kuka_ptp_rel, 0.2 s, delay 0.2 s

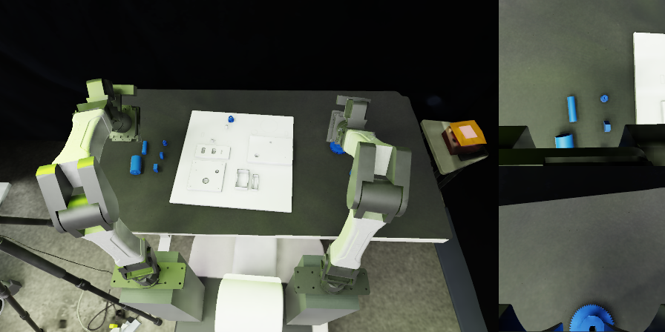R joints -8 103 61 1 1 0, 450 -316 56, 74 -11 -66, -15 -99 1, 45. L joints 15 93 74 -39 8 12, 371 336 128, 55 1 -83, 1 -100 0, 29. Camera -172 -42 878, 52 3 -85, 3 -100 -1

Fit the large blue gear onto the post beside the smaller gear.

R: PTP_REL {A1 -0.51, A2 0.36, A3 -0.18, A4 0.57, A5 -0.29, A6 -0.23}
R: GRIP(45.1)
L: GRIP(28.0)
